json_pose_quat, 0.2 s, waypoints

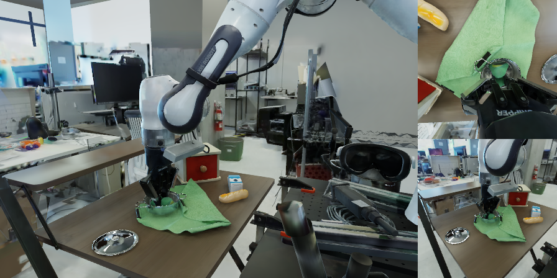R 635 135 22, -1 0 -100, -1 100 0, 27. Camera 165 683 356, 49 -85 -21, -87 -50 0
{"arm": {"position": [0.635, 0.135, 0.022], "rotation": [0.003, 0.003, -1.000, 0.002], "gripper": 0.027}}

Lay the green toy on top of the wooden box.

{"arm": {"position": [0.633, 0.135, 0.025], "rotation": [0.005, 0.004, -1.000, 0.000], "gripper": 0.000}}
